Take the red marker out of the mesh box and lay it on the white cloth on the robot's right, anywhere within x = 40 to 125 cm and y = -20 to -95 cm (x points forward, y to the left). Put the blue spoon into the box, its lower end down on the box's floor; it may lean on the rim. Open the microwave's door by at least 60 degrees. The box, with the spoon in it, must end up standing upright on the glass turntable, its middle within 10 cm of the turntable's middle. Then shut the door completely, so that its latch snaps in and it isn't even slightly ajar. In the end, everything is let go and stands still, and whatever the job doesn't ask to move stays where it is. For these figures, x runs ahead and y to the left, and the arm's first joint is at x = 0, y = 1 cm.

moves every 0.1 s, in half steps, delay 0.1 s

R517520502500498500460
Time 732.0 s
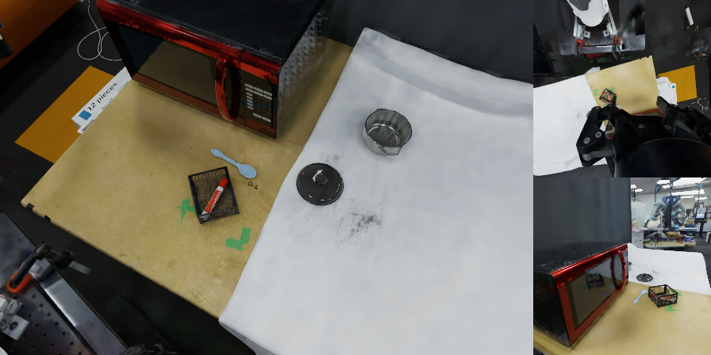C565 R408591336496599486427506568088e376500234

R534540504500496500460
R570580507501492502460
R603614509501488502460
R627638510501486502462
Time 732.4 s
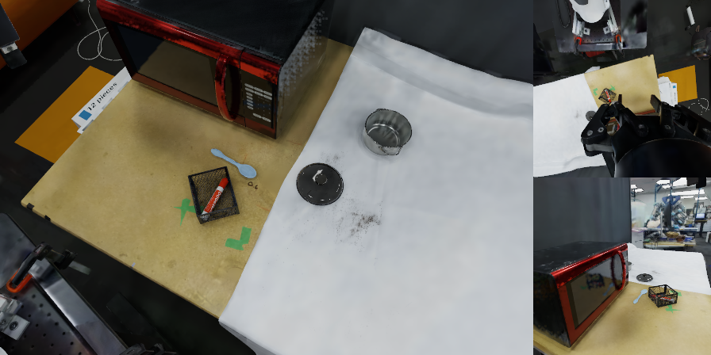C565 R414599337496599487425505566057e380501238

R633648511501484502471
R632650514503482500481
R629648516504480499491
R628646518506480498500
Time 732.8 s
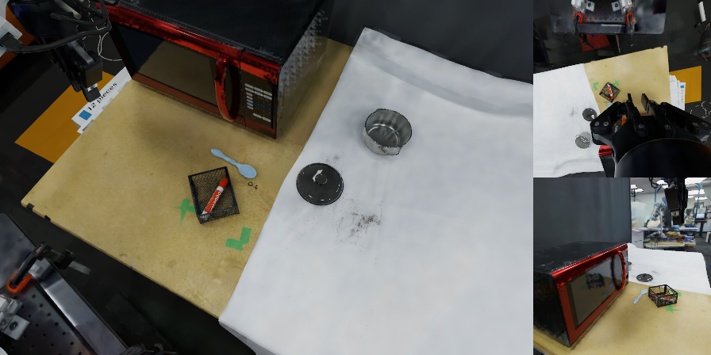C565 R431618338495599488422504562028e388502247

R628644518509478498500
R629644519510478497500
R633642521512478496500
R631638525512478496500
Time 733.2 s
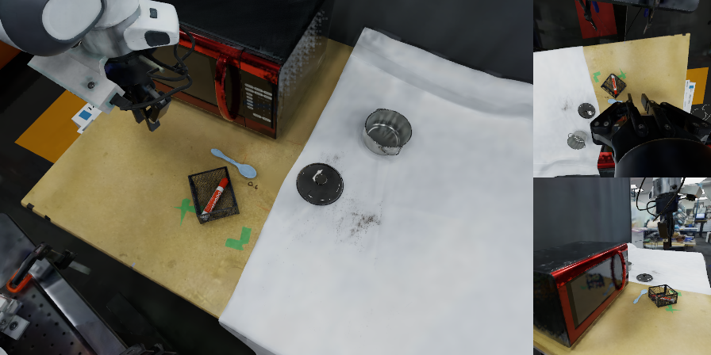C565 R450643339497600493416502554028e403509261

R629634526512478496500
R610612524510480497500
R591592524509484495500
R567562523506488495500
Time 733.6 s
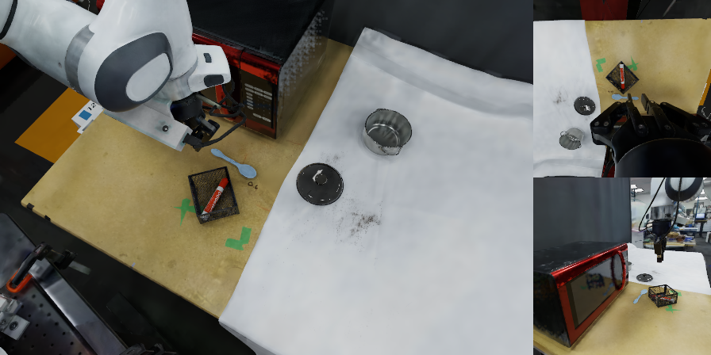C565 R465661340499600498412500547028e415517269

R550538521505490496500
R534518516503492497500
R526506513502494496500
R520500509502494496500
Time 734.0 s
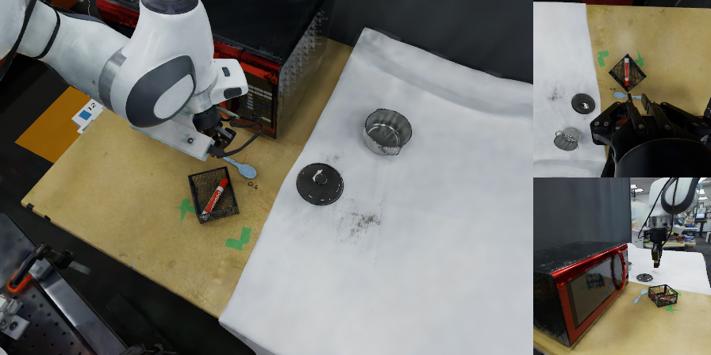C565 R469666342499600499410499545028e420521272

R518498506502496496500
R517500505
R517500505
R515500503
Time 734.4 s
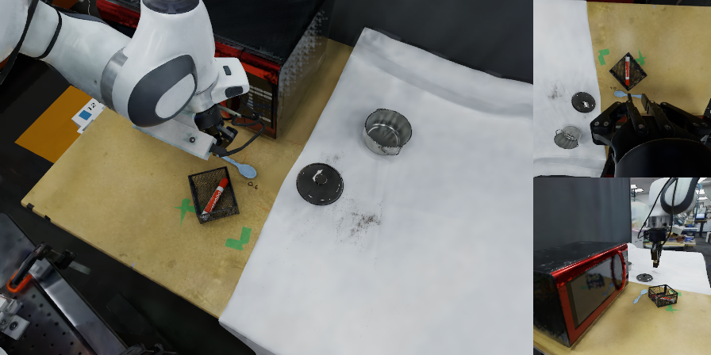C565 R470666343500600500410500544028e420522272

R511502501
R506502501
hold
hold
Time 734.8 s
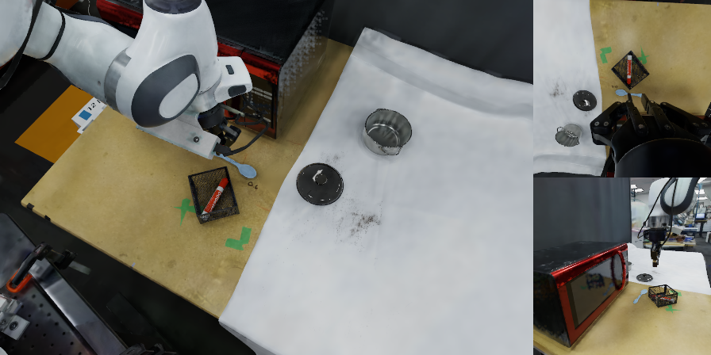C565 R472666343501600500410501543028e420522272

hold
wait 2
R505512496500486500500
R509524492500472500500
R517546483500450500500
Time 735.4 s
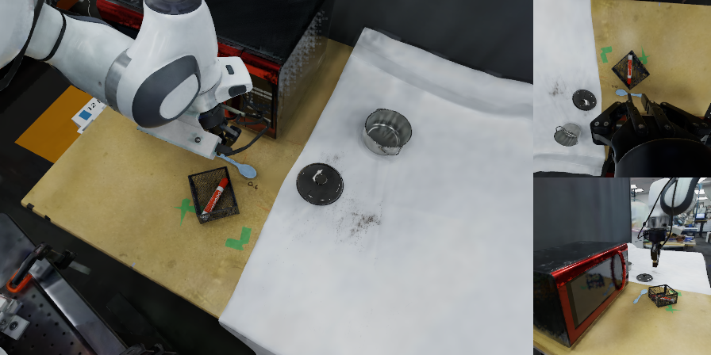C565 R472667342501600500407501538028e422523273

R522564480501434502500
R525576480500424503500
R526580481501420504500
R526588487503424503500
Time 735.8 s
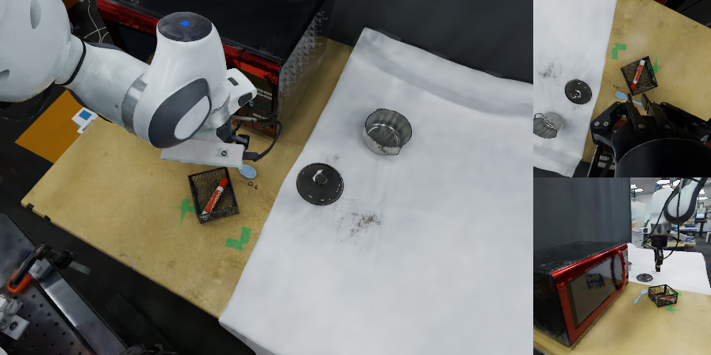C565 R476676338502600499400502503028e427528273

R522594492503428503500
R513604500503450503500
R503610507503470503500
R499598514503486503500
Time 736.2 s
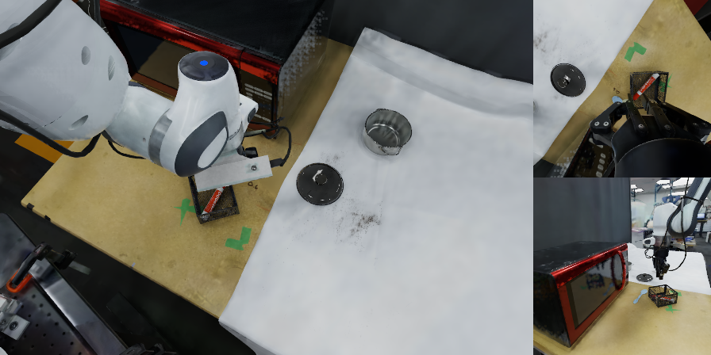C565 R479690335501600499404501473028e435537274

R500584516503494500500
R506560513
R508540509
R508522509
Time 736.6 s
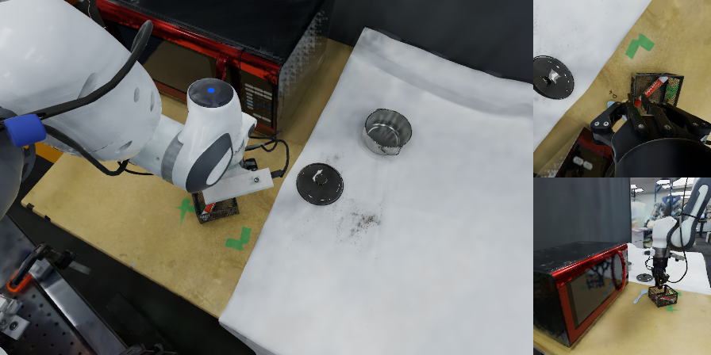C565 R478702336499600501404500471028e440545277

R506508508
R503500507
R502498506
R501498504
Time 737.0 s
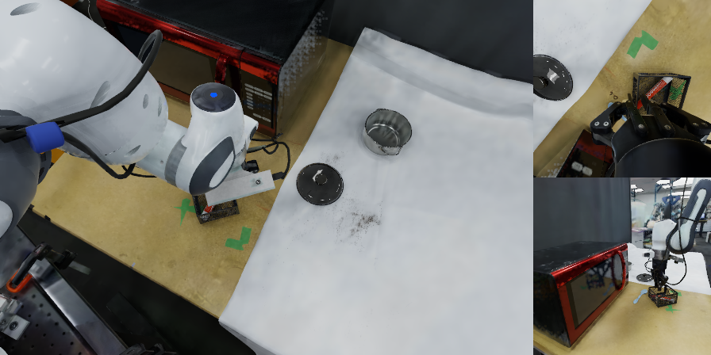C565 R479703336500600501404500471028e440547278

hold
hold
hold
hold
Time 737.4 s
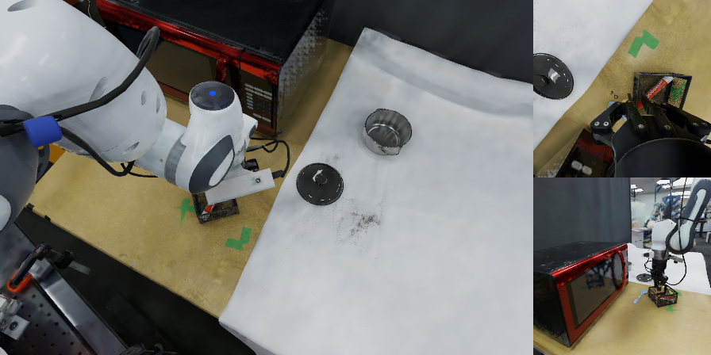C565 R479703337501600501405501470028e440547278

hold
hold
hold
hold
R500498500501502502472
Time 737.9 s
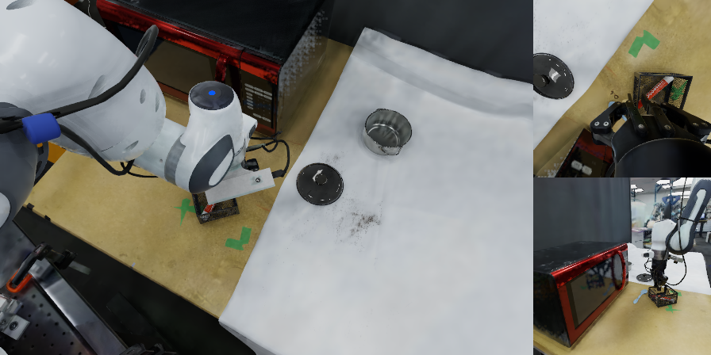C565 R479703337501600501405501470028e440547279

R500498500501502502472
R500496500501502502475
R499496498501500502484
R499496498500500503495
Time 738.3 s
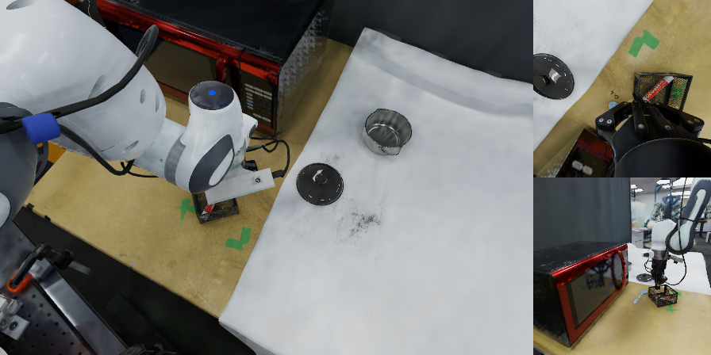C565 R479703337501600501404501471003e440547279

R499496498
R496472498500494503500
R496448498500488503500
R491444492498460501498
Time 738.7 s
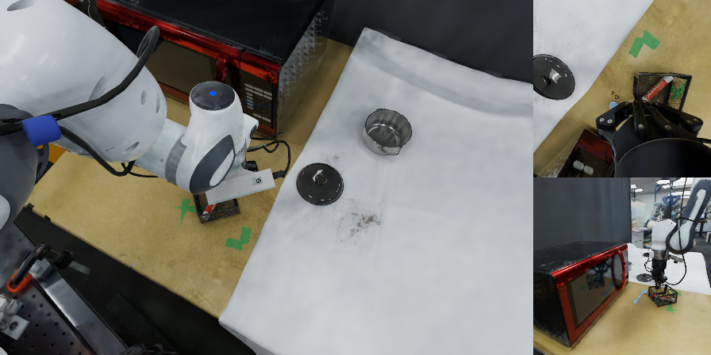C565 R480702338501600502405501470003e440546277

R485444479497434503498
R479466465496414501498
R476484458494406502498
R479514461494422502498
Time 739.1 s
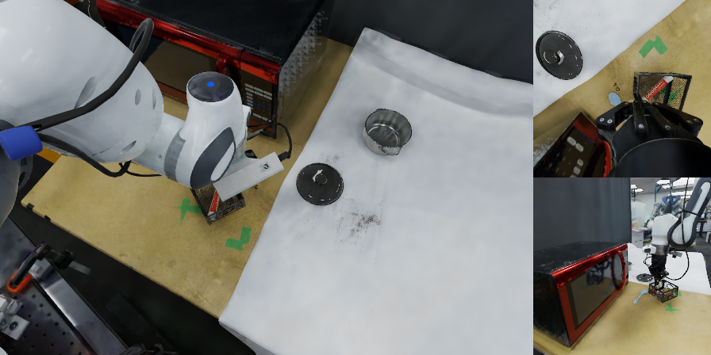C565 R480697337501600503417502445003e441543274

R479536468494440502498
R482542481497462503498
R485542491497476503498
R492530499498486501498
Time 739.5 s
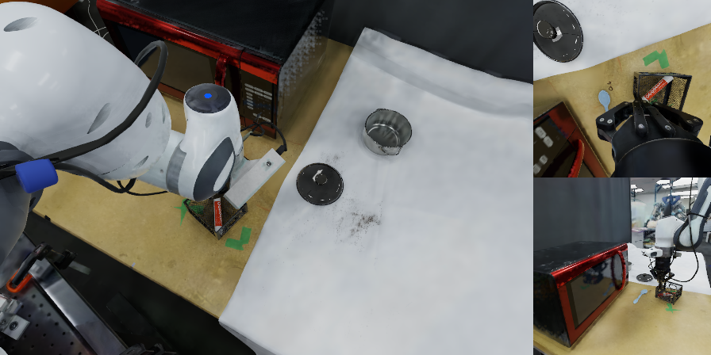C565 R477701332499600500435500424003e443544272

R501518504500490500498
R505510506502492499498
R506506508502492499498
R505506506502492499498
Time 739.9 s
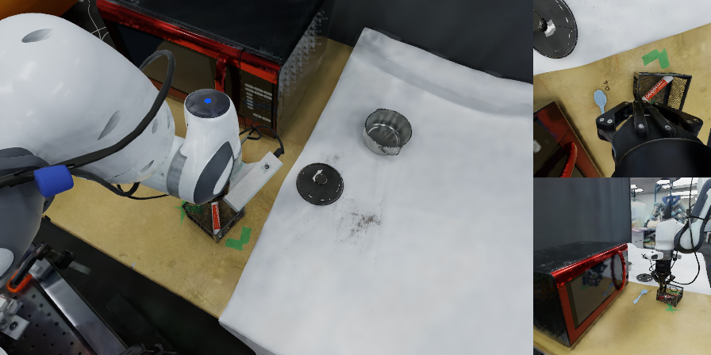C565 R476702332499600500436499423003e444546272

R504506505502492499498
R504508505502494499498
R501506504
R501504502
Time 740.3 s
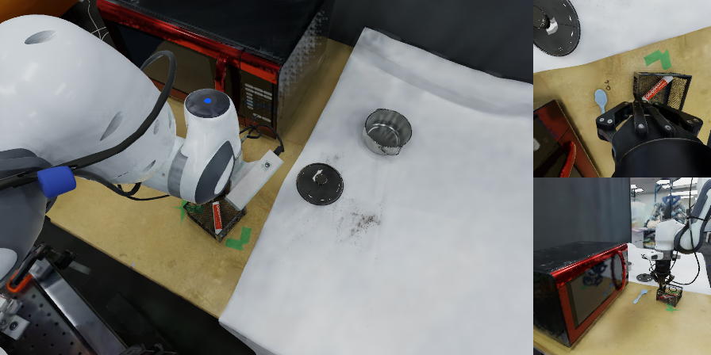C565 R477703333500600500438500421003e444546272

hold
hold
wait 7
R500502500500500500523
R500498500500500500523
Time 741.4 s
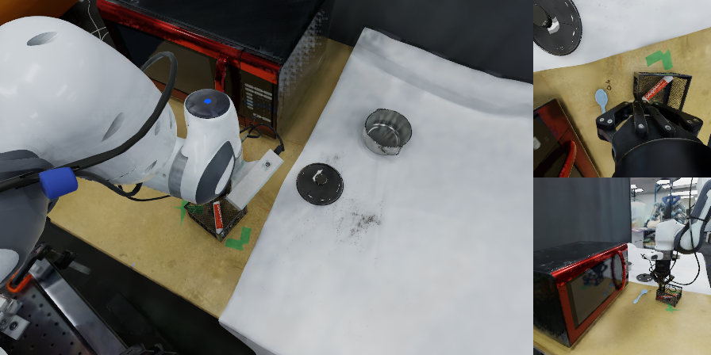C565 R477703333500600501439500421004e444547272

R501498502500500500521
R503494503500500500511
R503466503
R503440503
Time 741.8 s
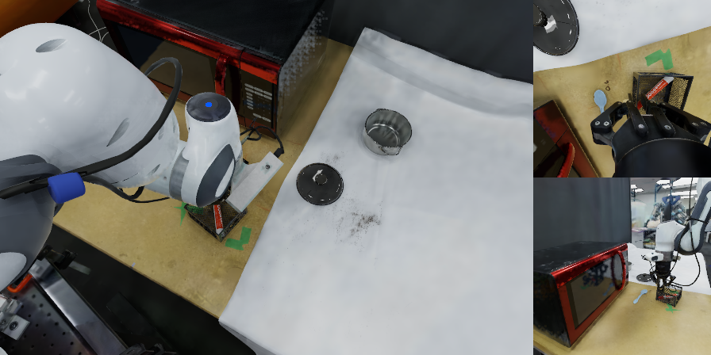C565 R477704333499600501438500421025e444547272

R493408495499512498500
R486382483497526500500
R469396461496552501500
R451418442494572502500
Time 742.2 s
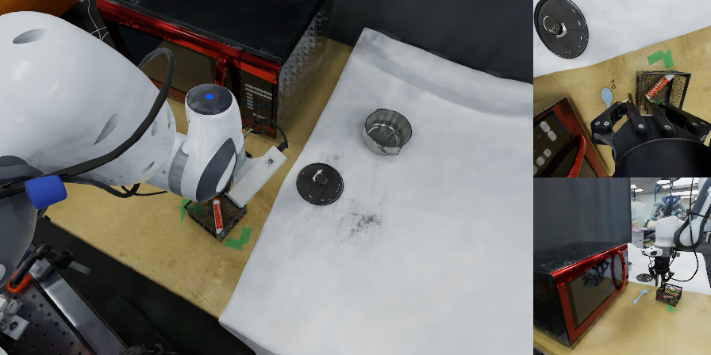C565 R479696335500600504432504427025e443543270

R440452433493584503500
R439478431491590502500
R454520447494580499500
R465550464496570498500
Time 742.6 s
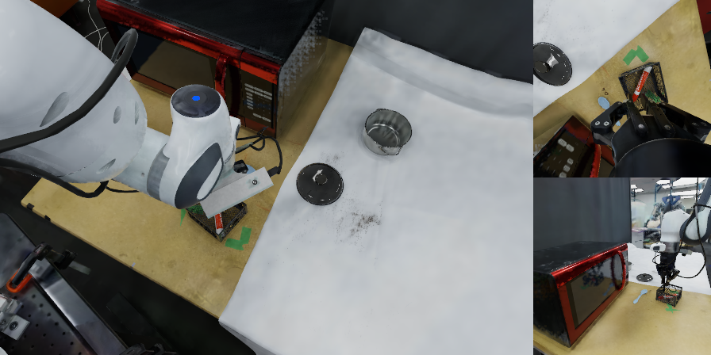C565 R472695326499600502409500459025e439538270

R478562479496550498500
R487566490496534498500
R496562498496520498500
R504558505497514497500
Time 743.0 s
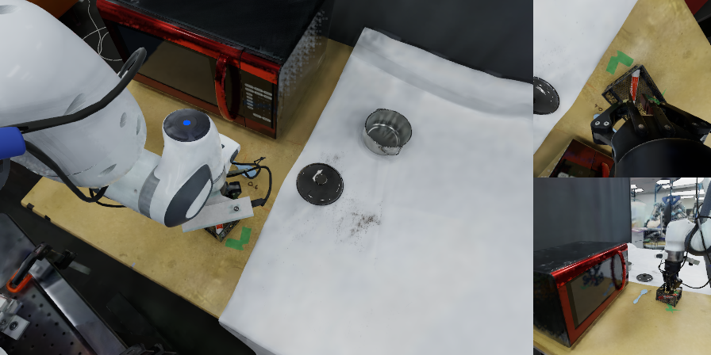C565 R469704323499600502403499476025e439542275

R509544508497510497500
R509532508497508497500
R508514509497506497500
R506500508497506497500
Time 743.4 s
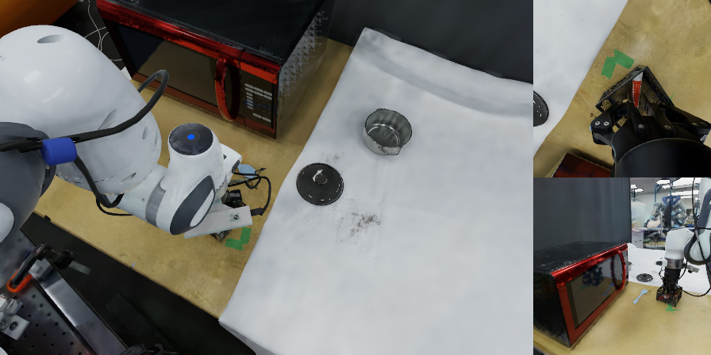C565 R469712323499600502402499478025e441548278

R505498506497506497500
R504498505497506497500
R504498505497506497500
R504498505497506497500
R504498505497506497500
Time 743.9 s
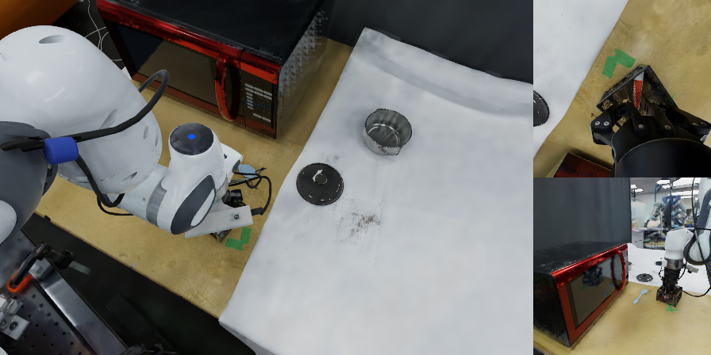C565 R469712323499600502402500478025e441549278

R503498503497506497500
R503498503
R503498503
R503498503
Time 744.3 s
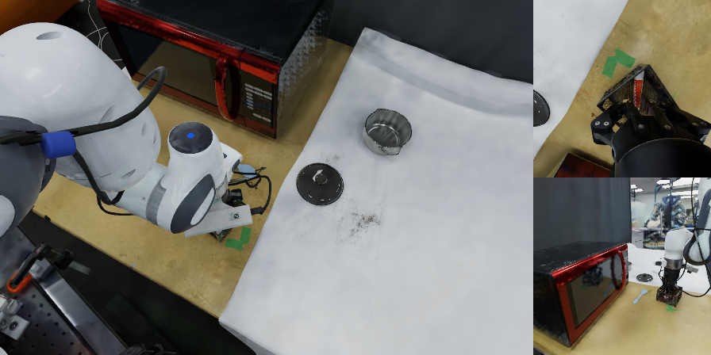C565 R470712323500600501402500479025e440549279

R503498503
R503498503
R503498503
R503498503
R503498503
R503498503499504498475
R503500503499504498475
R503500503499504498477
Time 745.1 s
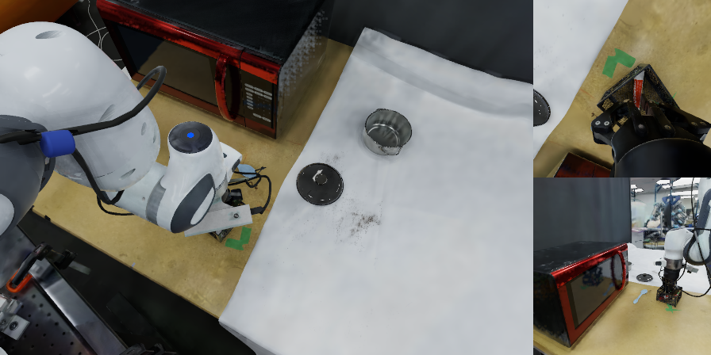C565 R470712324500600501402500479020e440549279

R501502502499504498484
R501502502499504498484
R501502502499504498484
R497486497
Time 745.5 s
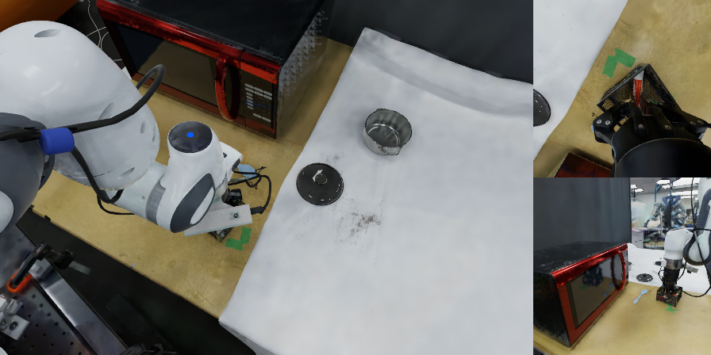C565 R470712324500600501402500479016e440548279

R495468494
R494446492
R492422491
R491400489
R486386486
R481366482
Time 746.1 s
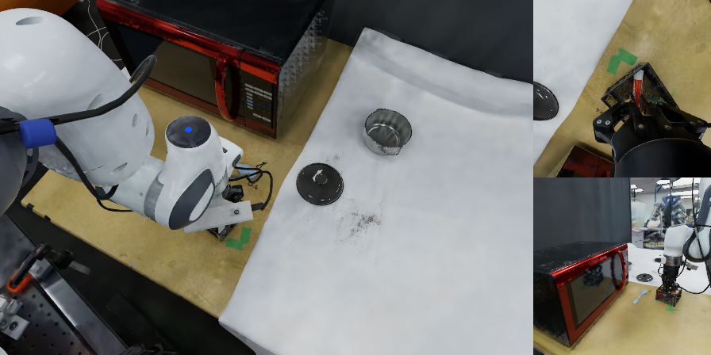C565 R471707325502600503402503479016e438545278

R478354479494502505490
R498360466494512505490
R521374452494522505490
R566420429494542505490
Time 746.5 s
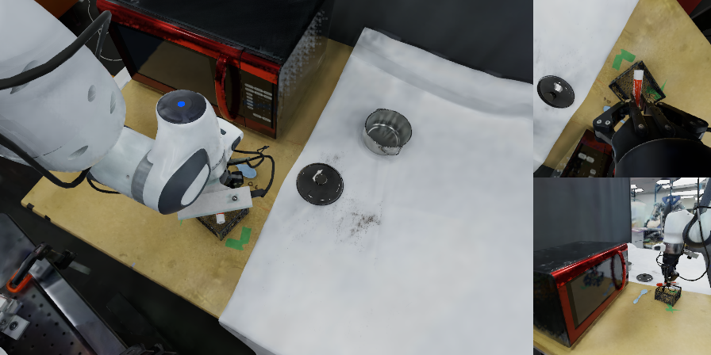C565 R474690326503600503401503485016e435534271

R600464414495558507490
R626498408495570507490
R644518411497576505490
R652530421497580505490
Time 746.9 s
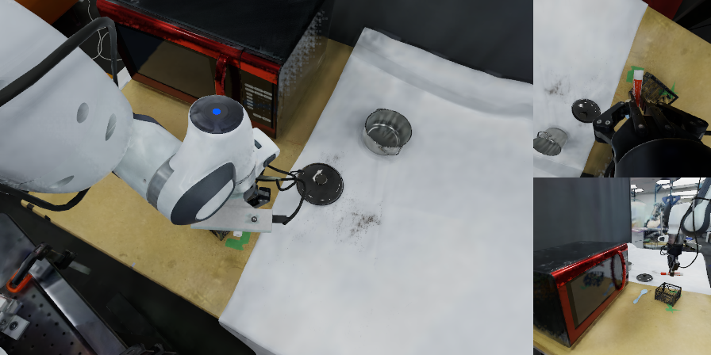C565 R492687313503600502401503516016e438532265

R654538429497580505490
R644560440498576507490
R635582450498570507490
R593602469498550507490
